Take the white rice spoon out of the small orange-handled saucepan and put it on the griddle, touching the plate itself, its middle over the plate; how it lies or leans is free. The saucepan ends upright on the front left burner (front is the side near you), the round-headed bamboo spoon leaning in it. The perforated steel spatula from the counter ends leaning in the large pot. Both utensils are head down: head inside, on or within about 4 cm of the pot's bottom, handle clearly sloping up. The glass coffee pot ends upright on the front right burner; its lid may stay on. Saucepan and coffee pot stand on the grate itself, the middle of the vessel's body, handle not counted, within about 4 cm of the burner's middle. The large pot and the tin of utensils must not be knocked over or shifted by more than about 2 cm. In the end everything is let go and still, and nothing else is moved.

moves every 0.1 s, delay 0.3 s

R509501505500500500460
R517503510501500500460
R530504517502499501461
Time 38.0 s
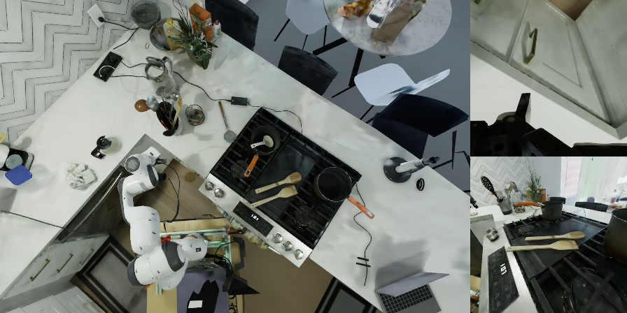C576 R385845328498597526400498497085e427746205

R540505522504498501471
R541505522504498501480
R542506521505498501490
R540505521505498502500
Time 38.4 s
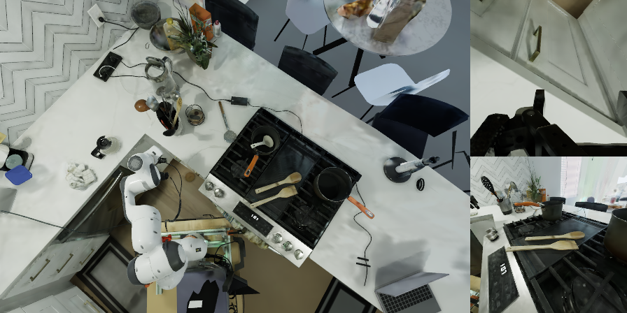C576 R390845332497596527400498498053e428746206

R541505521505497502500
R531504516504498502500
R531503517503497502500
R532503520502497501500
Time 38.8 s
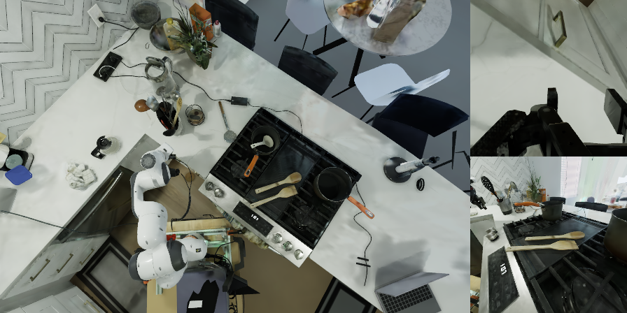C576 R403847338496595531400497496043e429746208

R537503524502496501500
R530502521502497501500
R531501525501497501500
R531500528500496501500
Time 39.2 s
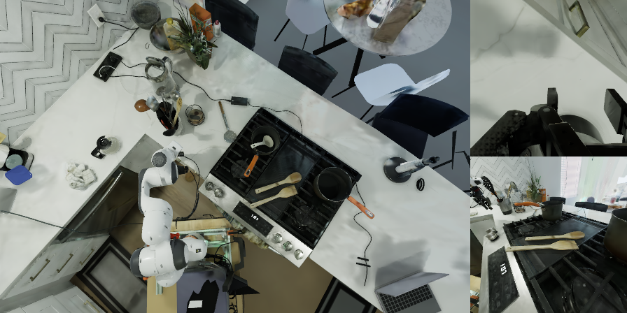C576 R413848342495594533400497494043e430746211

R536500532500496501500
R529499527500497501500
R530501528499497500500
R531501529498496500500
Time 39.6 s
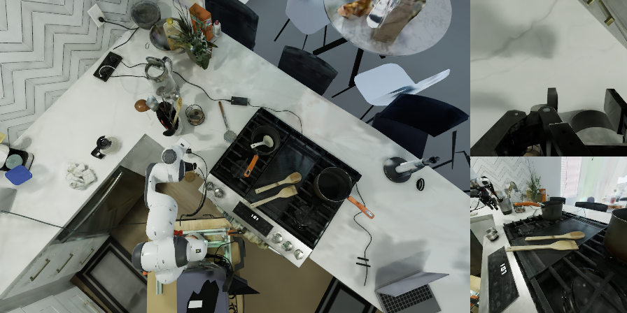C576 R423849348494594534400497492043e432747215

R535500531497495500500
R528500525497496500500
R530500527497496500500
R531500528497496500500
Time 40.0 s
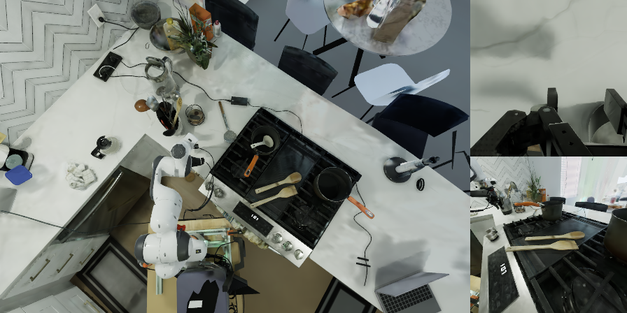C576 R432849354494594533401498489043e433748221

R536500531496495500500
R529500525497496501500
R530501527497496501500
R531502529497496501500
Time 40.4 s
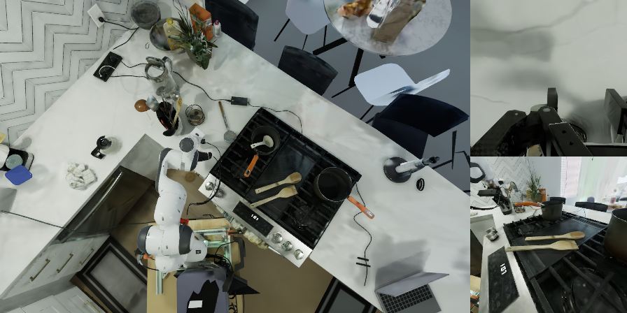C576 R442850361495595532401499486043e434749229

R535501532496495500500
R528500527497496501500
R530502528497496501500
R531503530497495501500
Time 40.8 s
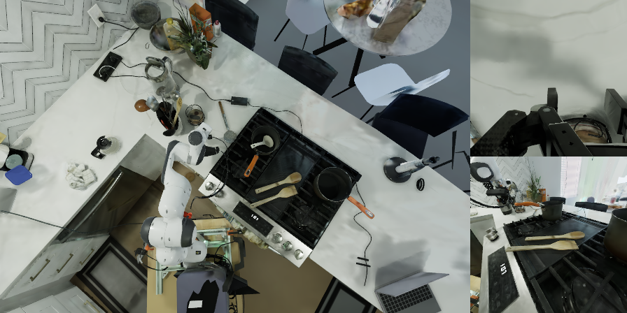C576 R450851366495595530401500484043e436751235

R536503533497495500500
R529502528498496501500
R530503529498496501500
R531505531498495501500
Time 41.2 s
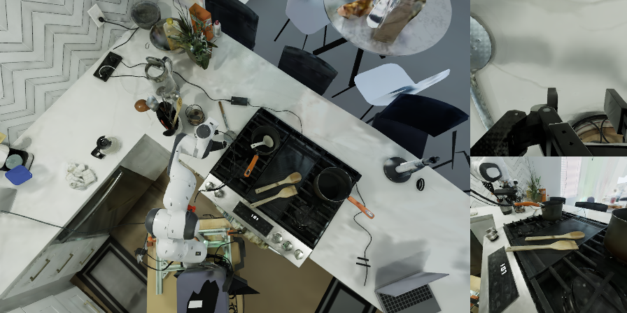C576 R459852373495596527402500481043e438755243

R535505534498495501500
R528504528498496501500
R528507529498496501500
R526508529498496501500
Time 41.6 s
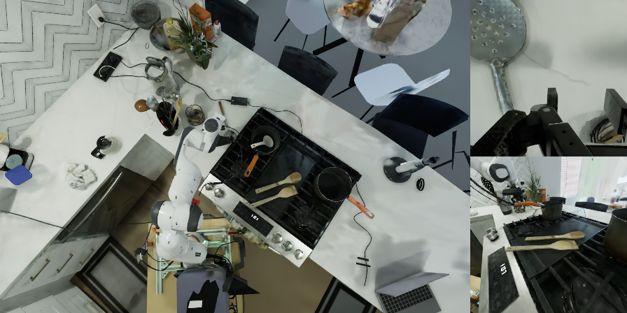C576 R468853380495596526402501478043e441760251

R525507529499496502500
R524507527499496502500
R518505522499497502500
R513505519500497502500
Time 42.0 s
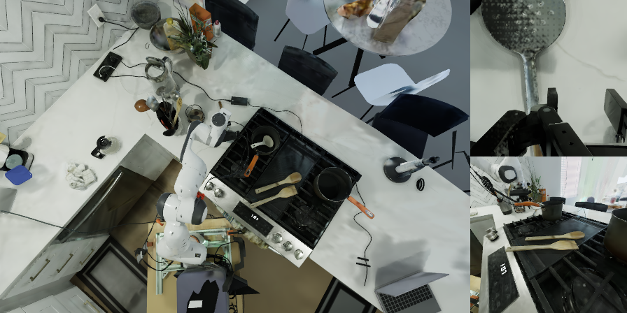C576 R477856386495597524403501476043e444766258

R509505517500497502500
R506504514500497502500
R506504513500498502500
R505504511500498502500
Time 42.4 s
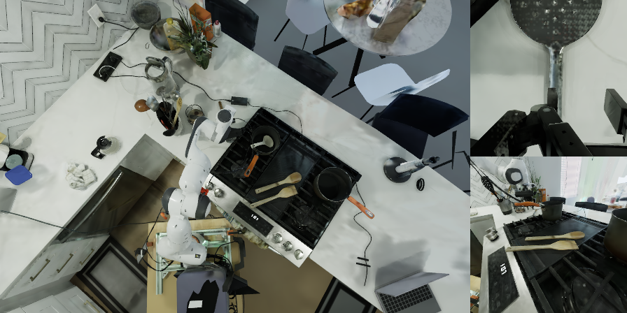C576 R483859391495597524403502474043e447771264

R505503511500498502500
R505503510500498503500
R504502509500498503500
R503501507500498503500
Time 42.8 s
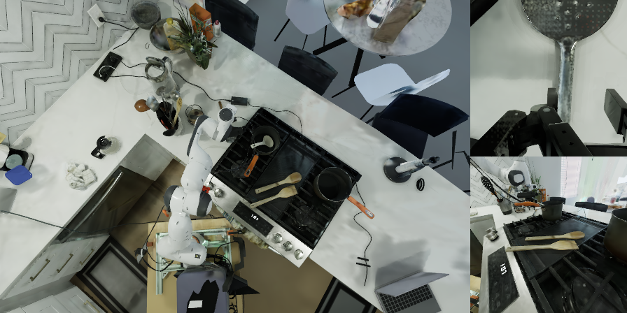C576 R485861394496597524404502473043e448775267

R501499506500498502500
R499498505500498502500
R499497504500498503500
R498497503499498503500
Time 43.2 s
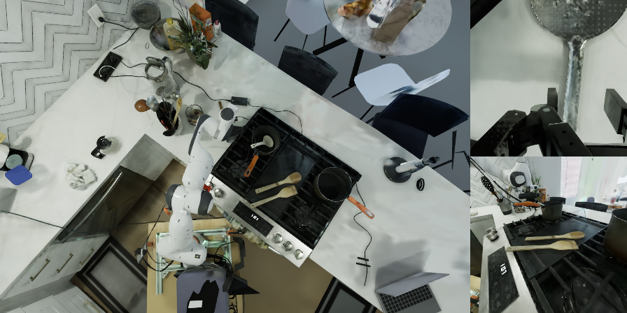C576 R486862395495597523404502473043e449776268

R498497503499498503500
R499497503
R500498503
hold
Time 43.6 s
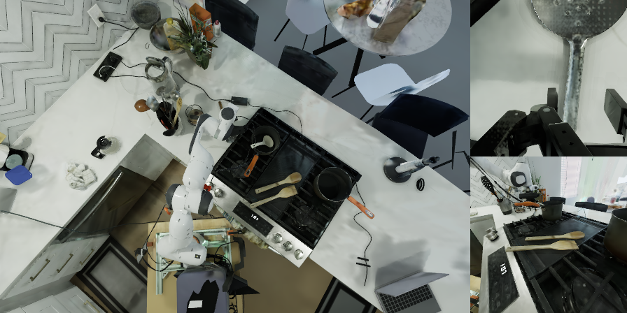C576 R486862395495597523404501473043e450777268

hold
hold
hold
hold
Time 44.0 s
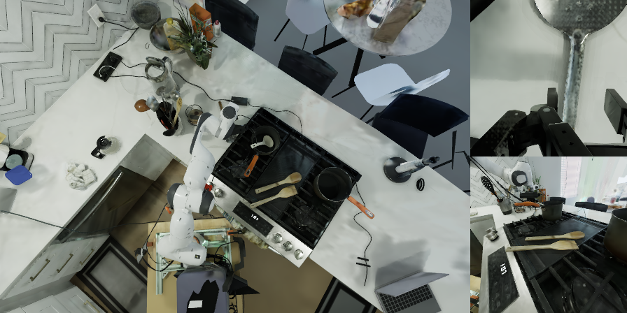C576 R486862396492597523404499471043e451778269

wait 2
R500507501
R500513503
R500519505
R500521506
R501519508
R501515509
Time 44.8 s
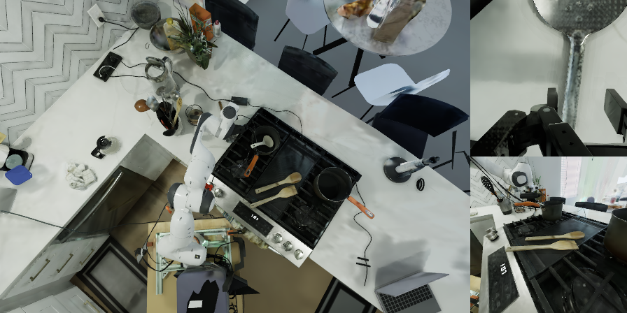C576 R485864396492597522404499471043e451779270

R502512510503500498500
R502510510503500498500
R502510509503500499500
R502510509503500499500
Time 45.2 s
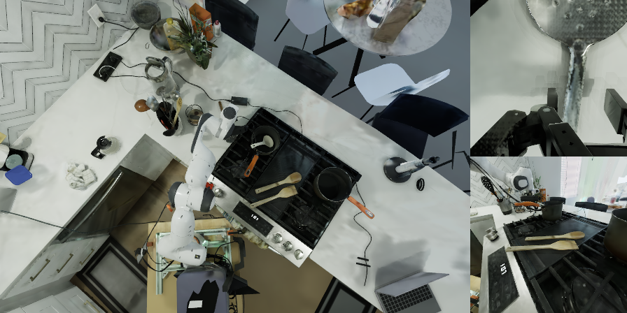C576 R485869396491598520404498471043e451781271

R502508508503501499500
R502505508503501499500
R502503507
R502501506
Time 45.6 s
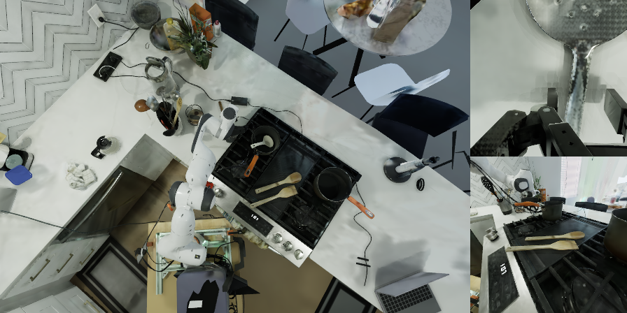C576 R485872397492597521404498471043e451783272

R502501506
R502501506
R502501504
R501501502
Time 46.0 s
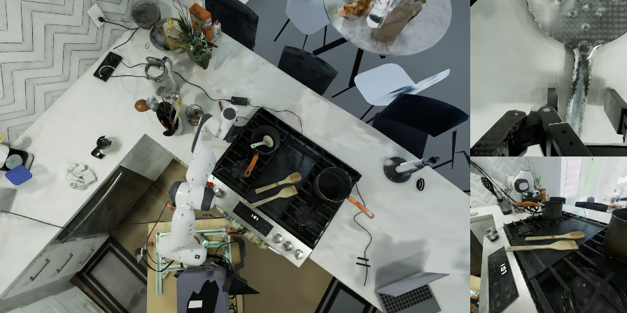C576 R485872398492597521404498471043e451783273

hold
hold
hold
hold
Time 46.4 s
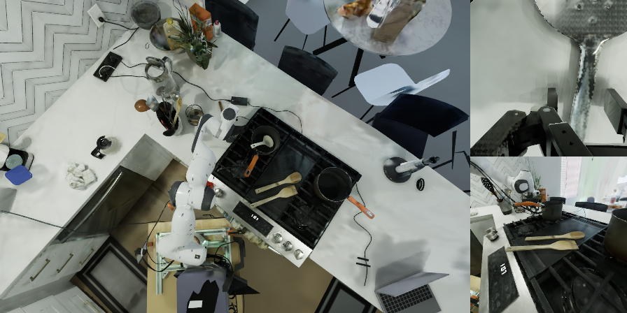C576 R485872399492597523404499471043e451784273

R500500499499500500460
R500500499499500500460
R500501498499500500461
R500502498499500500471
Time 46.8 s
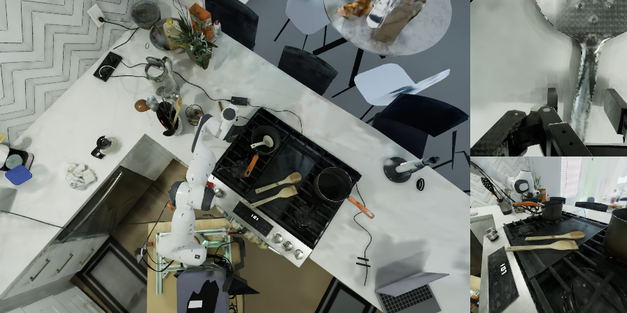C576 R485872399493597524404500472041e451784273

R500502497499500500480
R501502497499500499485
R500502497499500499485
R501502497499500499485
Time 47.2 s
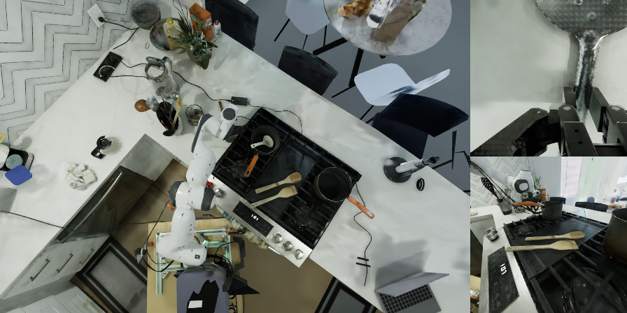C576 R485872400492597524404500472016e451784273

R501502497
R500502497
R501502497
R500502497
R500502497
R500502497
R500491498
R499481498
R503461496499502499490
R507442495499504500490
R519425490499509499490
R531415486500514499490
R526433488500512499490
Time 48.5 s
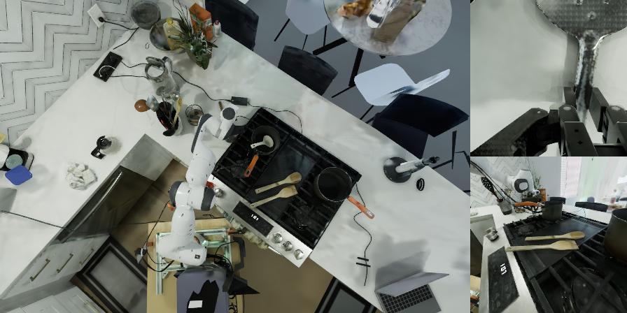C576 R486870399493597523404500472015e451783272

R531438485500513499490
R534441483500515499490
R543439480500518499490
R549435476501519499490
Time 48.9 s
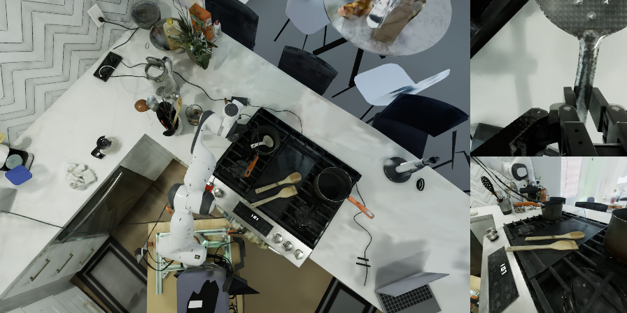C576 R493852395497597523402501482015e452777268

R554436472503520499490
R556439469505519499490
R550449471506517500490
R542458473506515500490
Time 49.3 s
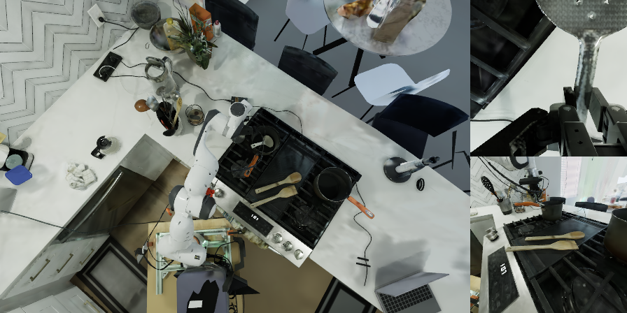C576 R509836388503597523400503501015e454773264

R535466475506513501490
R521474482505509501490
R521476484506509500490
R524475484508509500490
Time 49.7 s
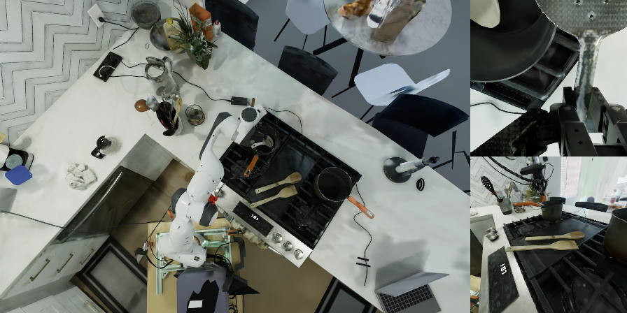C576 R525825379508596526402504518015e457770259

R530474481509510500490
R525476484508508500490
R526476482509508500490
R526475483510509500490
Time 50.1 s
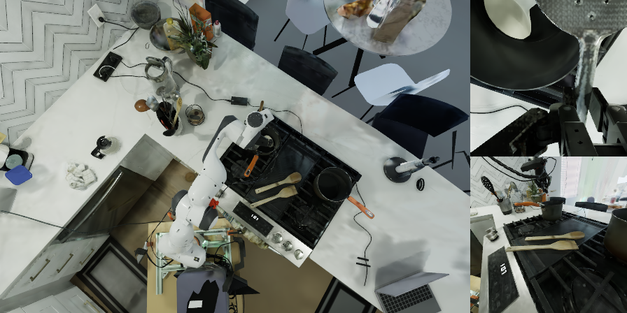C576 R533822374511596527403504525015e458767256

R529475481511509500490
R523477485510508500490
R524477484510508500490
R526477483510508500490
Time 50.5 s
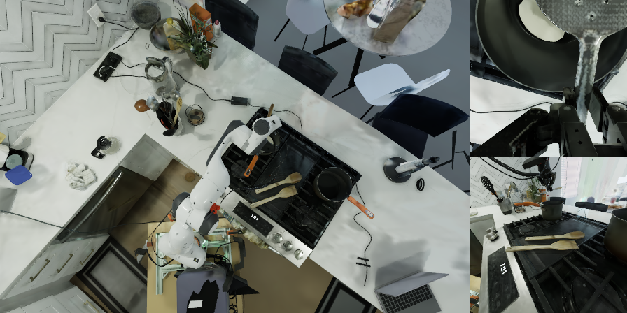C576 R543819368516594530406505533015e459765252

R530476481511509499490
R524478485510508499490
R526478484510508499490
R527478484510509499490
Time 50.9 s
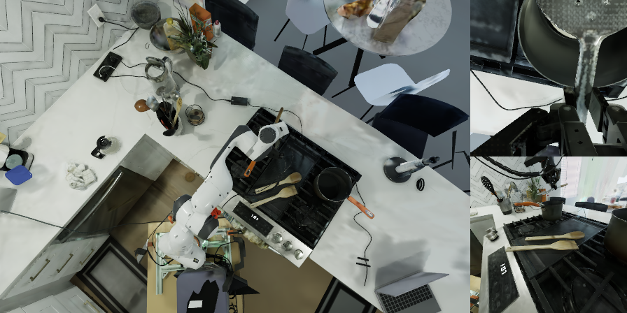C576 R554816360520592534409504542015e460763248

R531476482511510498490
R525478486509508499490
R526478484509508499490
R528478484509508498490
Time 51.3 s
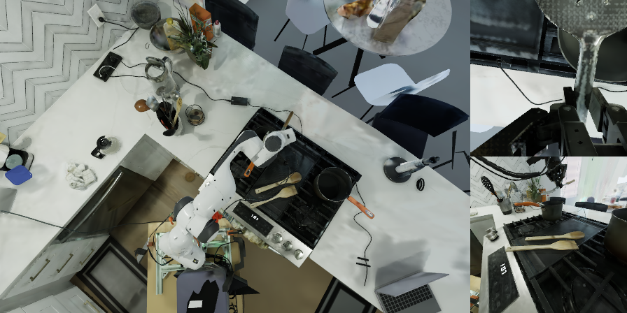C576 R563814355525590537413504549015e461762246

R533477482510510497490
R527479486509508498490
R528479485509508498490
R530478484509509497490
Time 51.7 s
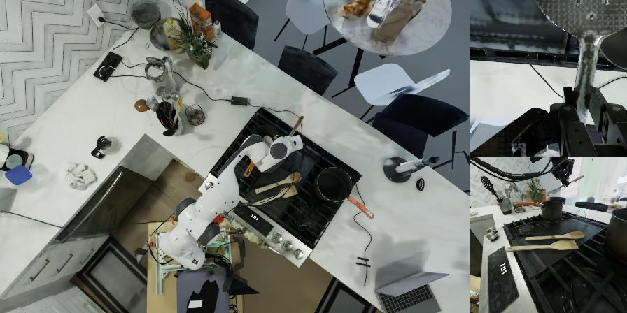C576 R574812348531587538418504557015e462761244

R535477482510510496490
R528480486509508497490
R530481486508508497490
R533481485508509497490
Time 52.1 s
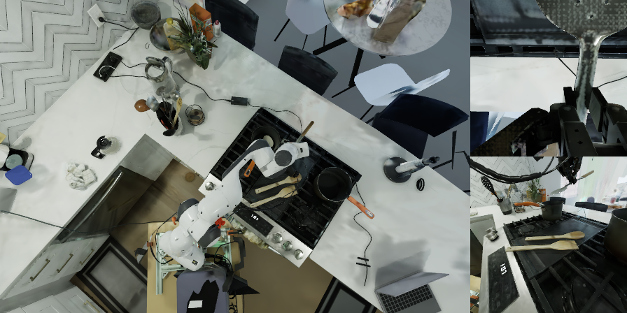C576 R584809341537584539424504565015e464761243

R539480484509511496490
R533482489508509496490
R536483489507509496490
R538482489507509495490
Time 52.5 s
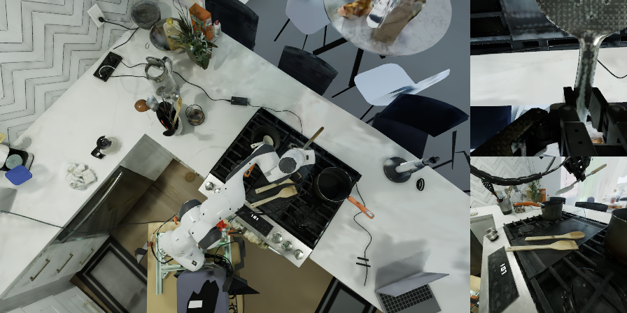C576 R593807334542582539430503571015e466761242

R543480487508510494490
R538480491507509495490
R540481490507509495490
R542480490507510494490
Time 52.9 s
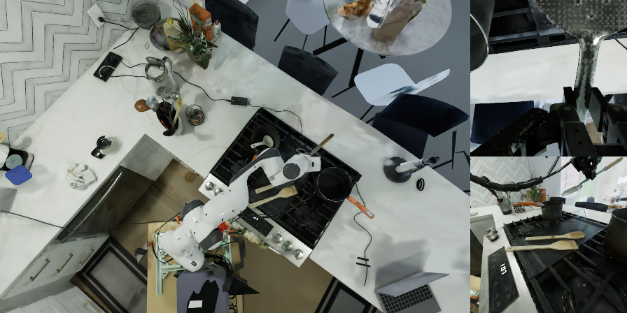C576 R602807327549579537437502577015e468763241

R547479488507511493490
R540481492507508494490
R541482491506509494490
R543482490506509493490
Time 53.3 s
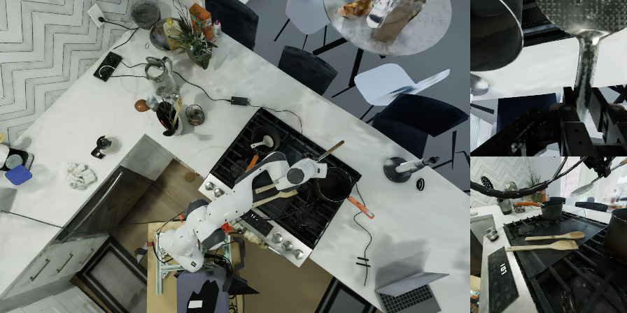C576 R610806321554577535444502583015e471764242

R547481487507511493490
R540482492506508493490
R542483491506509493490
R543484490506509492490
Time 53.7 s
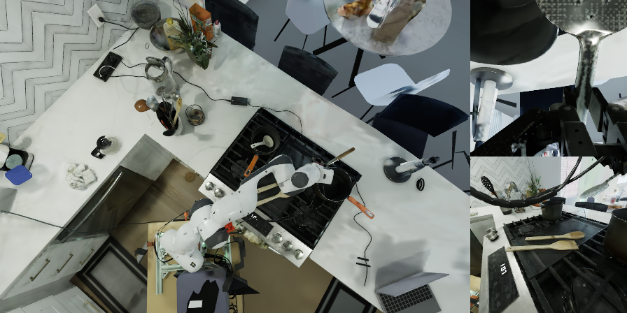C576 R620806314560574531452502588015e475767243

R547484488506511492490
R540485492505508493490
R541487491505509492490
R540488493505508492490
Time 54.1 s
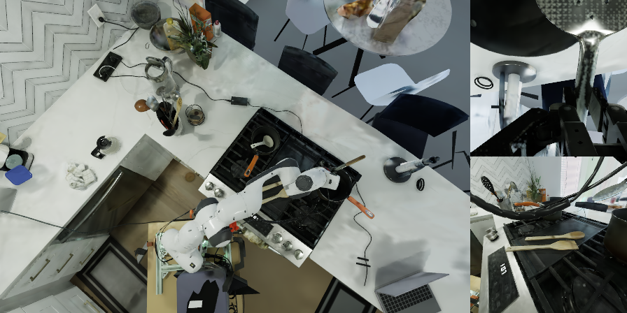C576 R630806307566571527461502592015e479772244

R539488493504508492490
R537488494504507492490
R530486499504505493490
R525487502503504493490
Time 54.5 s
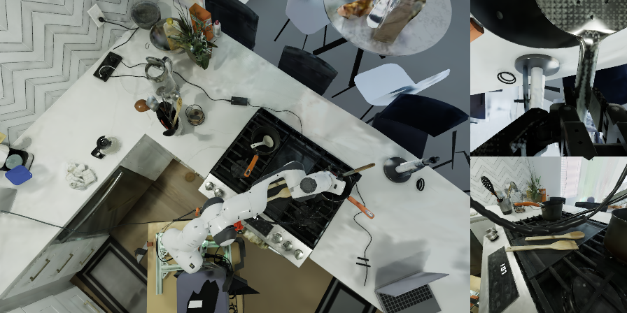C576 R640807301570568521470501595015e485777245

R520488504503503494490
R518489505503503494490
R516489505503502495490
R515488504503502495490
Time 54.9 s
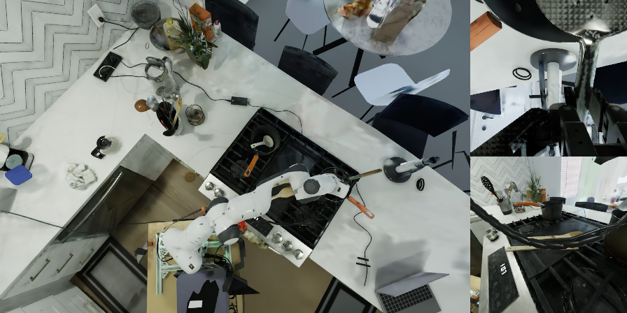C576 R648809297574565517476501597015e490783245

R515488504503502495490
R514487504502502494490
R513487505502501494490
R511487507502501495490
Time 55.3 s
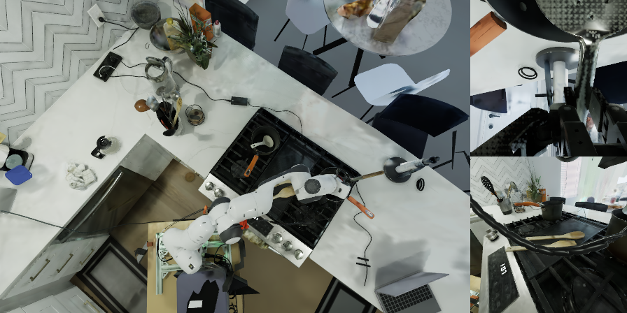C576 R650811295575564515479501598015e492786246

R509486508502500496490
R507484508502500496490
R506483508502500496490
R505483508502499496490
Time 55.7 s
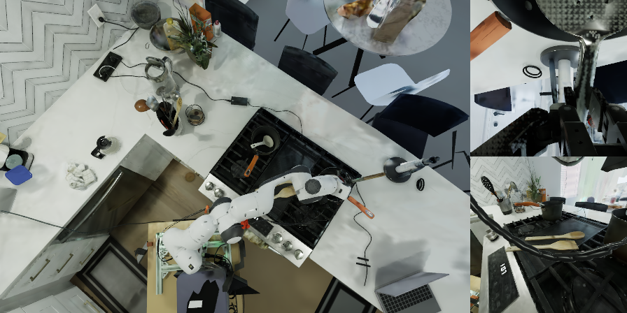C576 R652812295576563514481501598015e493788246

R505483508502499496490
R504485507502499497490
R504488506502499497490
R502492505
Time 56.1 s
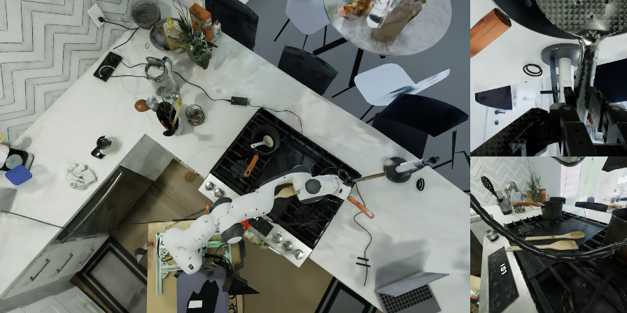C576 R653811295577562514481501598015e493789246

R501496504
R500499502
hold
hold
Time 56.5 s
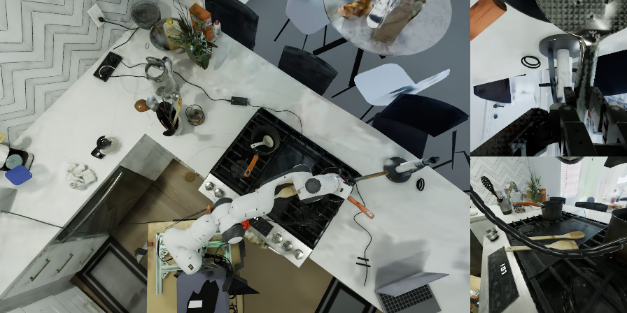C576 R654808296578560515480501598015e494790245

hold
hold
hold
hold
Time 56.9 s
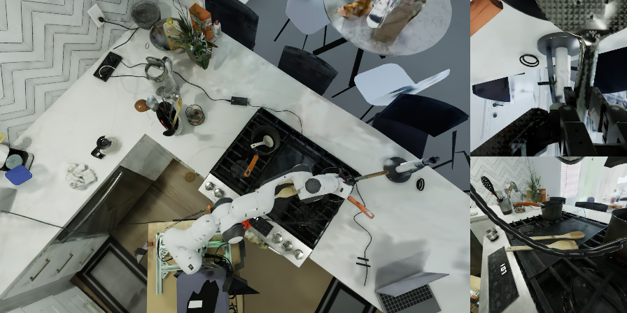C576 R654808296579560516480500598015e494790246

R498510500
R497520499
R495534499
R492546500
R490545501
R488547502
R487546501
R487544501
